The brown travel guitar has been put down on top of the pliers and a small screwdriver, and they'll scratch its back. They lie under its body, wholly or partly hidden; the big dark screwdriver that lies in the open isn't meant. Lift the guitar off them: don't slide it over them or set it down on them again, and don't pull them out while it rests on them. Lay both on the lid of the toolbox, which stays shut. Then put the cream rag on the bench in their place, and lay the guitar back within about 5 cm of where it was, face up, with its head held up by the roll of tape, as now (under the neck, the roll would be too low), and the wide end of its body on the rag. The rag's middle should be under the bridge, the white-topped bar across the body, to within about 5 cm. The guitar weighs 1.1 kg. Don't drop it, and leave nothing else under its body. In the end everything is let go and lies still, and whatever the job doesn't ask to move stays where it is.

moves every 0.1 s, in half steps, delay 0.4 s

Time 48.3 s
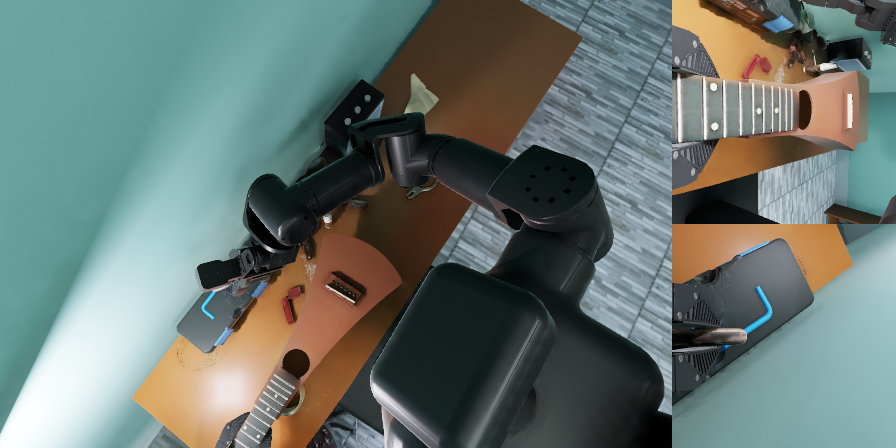C578 R434728263449584480463500593019e533665319 L458721189547550573584500446050e473638115

R500510497500500500524
R503506498500500500524
R502504499500500500521
R502502499500500500509
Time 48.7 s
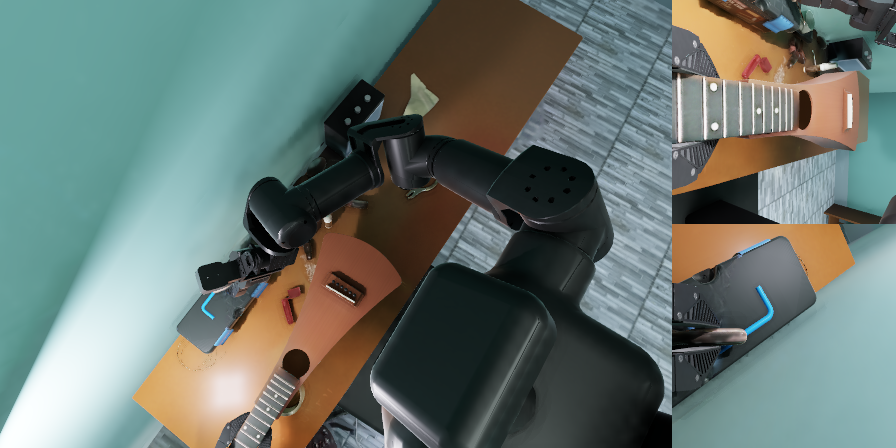C578 R433730262449584480463500593019e532666318 L458721189547550573584500446050e473638115

hold
hold
hold
hold
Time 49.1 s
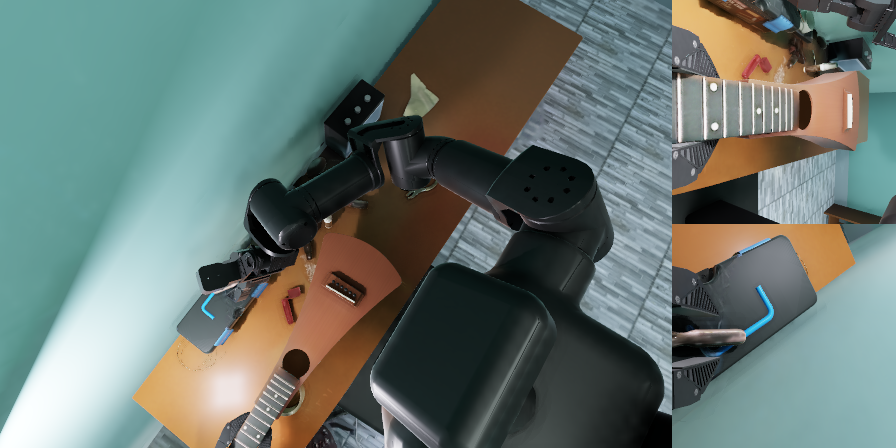C578 R433731262449584480463500593040e533666318 L458721189547550573584500446050e473638115

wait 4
R502470503
R504440505
R519424531498498501500
R538428557500496503500
R547458572
R546476563501498502500
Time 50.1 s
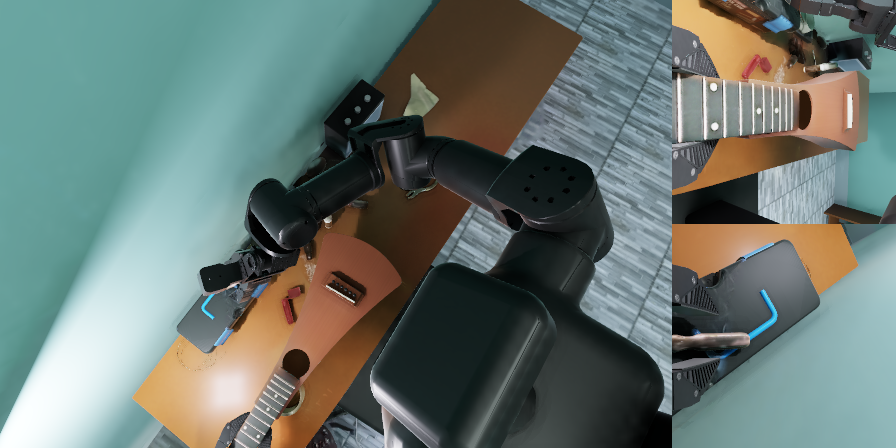C578 R435729262450584480463500593042e533665319 L458721189547550573584500446050e473638115

R549490558500496500500
R530494540
R530494540500498500500
R540490543
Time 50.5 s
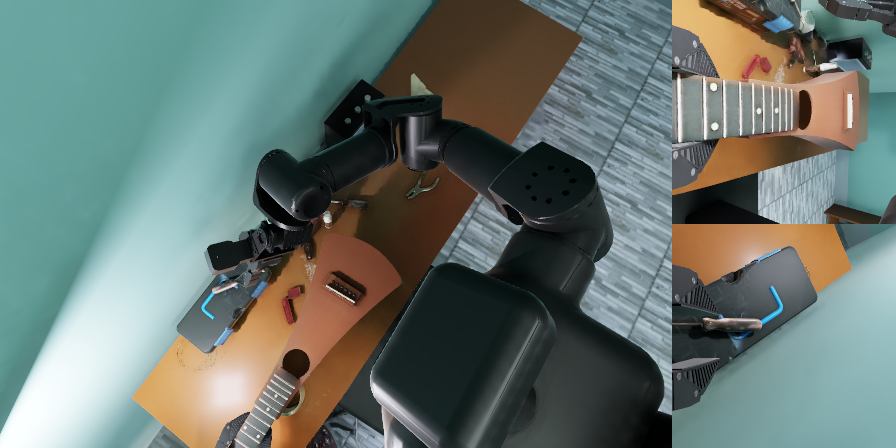C578 R443718271450584479461500592042e539662327 L458721189547550573584500446050e473638115

R546490563501498502500
R530492540
R530494540
R538490544500496500500
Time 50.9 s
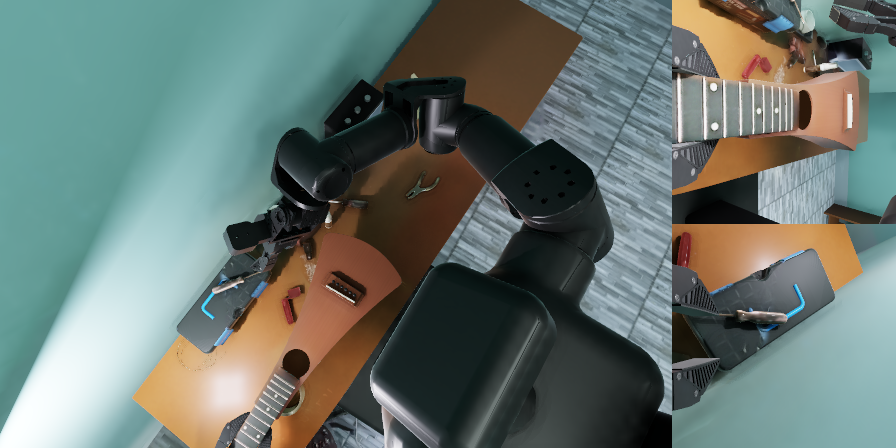C578 R451717279451584477458501591042e548659335 L458721189547550573584500446050e473638115

R547490562
R529492541
R532494539501498502500
R541492544
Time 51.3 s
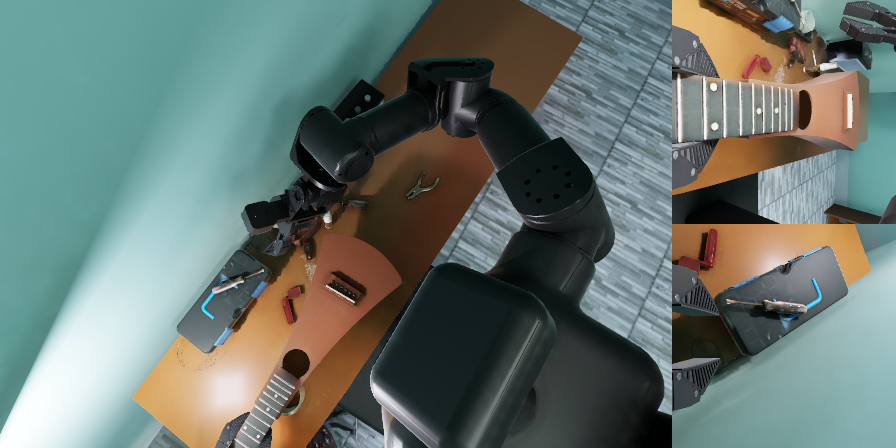C578 R458715288451584476456501590042e558654341 L458721189547550573584500446050e473638115

R550492562502498499500
R532494539
R532494539501498502500e549478505
R544496542e562468506
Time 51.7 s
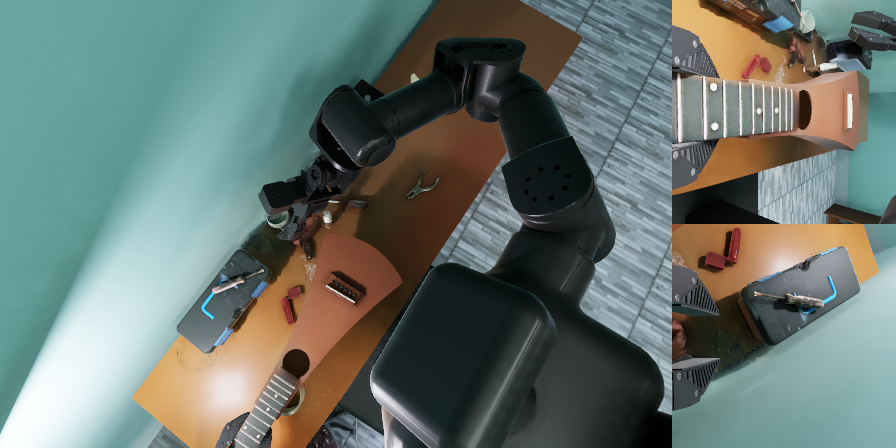C578 R466714297451584475455500589042e569648346 L458721189547550573584500446050e473638115

R556498558502498499500
R538500537
R537502535500498500500
R548504534498496501500
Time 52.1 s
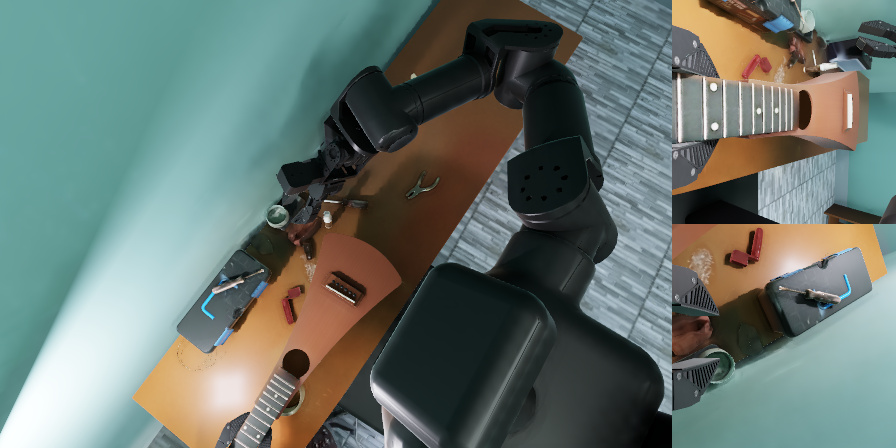C578 R474713305452583474453500588042e580642348 L458721189547550573584500446050e473638115

R565512549502496499500
R545510529
R547514525
R557516525500496500500
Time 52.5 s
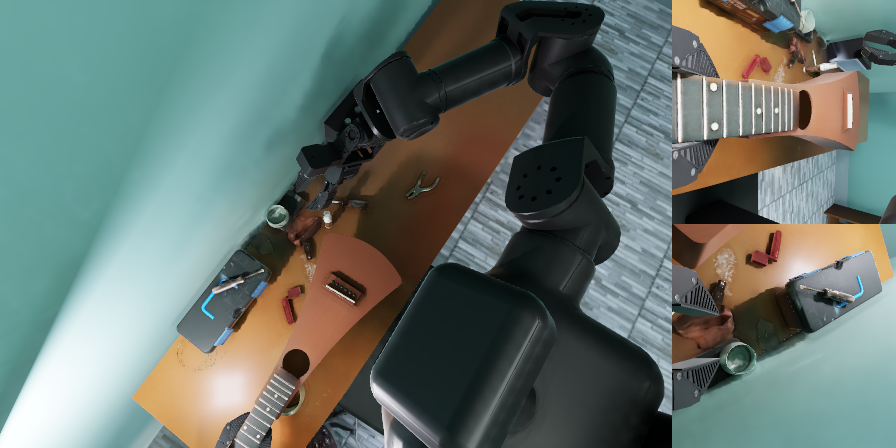C578 R482712313452583472451500587042e591633349 L458721189547550573584500446050e473638115

R572522535
R548518524
R549522518500498497500
R558524516499494498500
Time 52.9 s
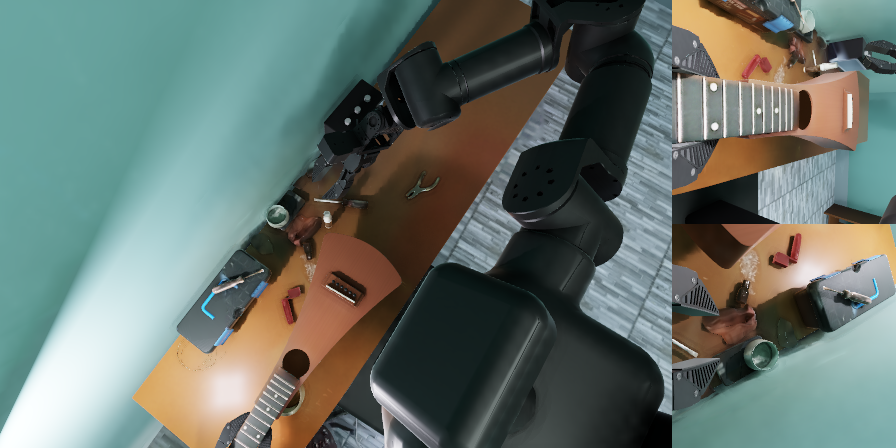C578 R491714319452583471449500586042e599623348 L458721189547550573584500446050e473638115

R575534526502496496500
R549524518
R549526508500498497505
R554528509500496500505
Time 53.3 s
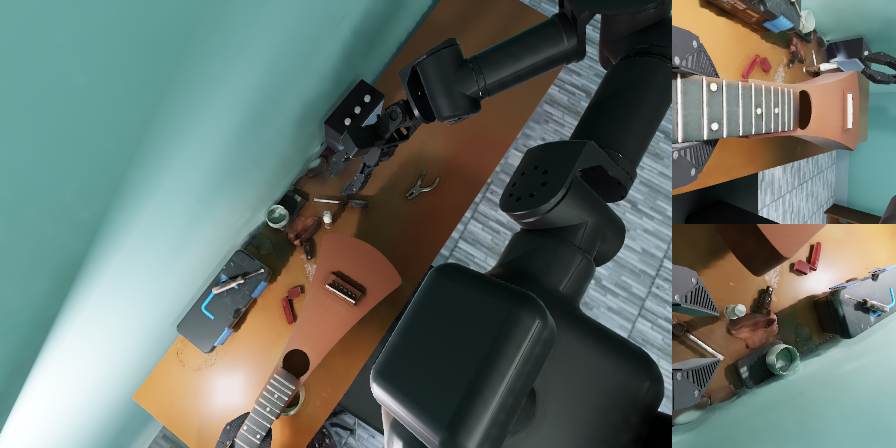C578 R502717323453583470446500584042e605615346 L458721189547550573584500446050e473638115

R572540513500496497500
R549528508e496482501
R548528506e494486502
R555532506499496498500
